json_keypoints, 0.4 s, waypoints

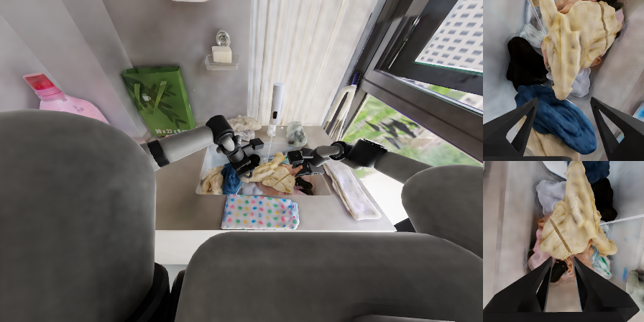R 448 -162 23, 18 40 -90, 96 13 25, 35. L 466 49 19, 15 -34 -93, -91 -42 0, 89. Base. Camera 64 61 471, 70 0 -71, 0 -100 0
{"right": {"points": [427.1, -209.6, 131.3, 421.9, -165.8, 16.4, 475.0, -158.6, 30.0]}, "left": {"points": [447.8, 89.6, 130.1, 416.6, 25.8, 19.0, 516.0, 71.3, 18.7]}, "base": [0.0, 0.0, 0.000]}

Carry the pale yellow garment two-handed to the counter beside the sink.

{"right": {"points": [429.6, -200.5, 126.5, 419.3, -161.7, 9.9, 472.0, -148.3, 23.2]}, "left": {"points": [450.3, 83.7, 123.7, 419.5, 20.0, 12.5, 518.8, 65.6, 12.5]}}
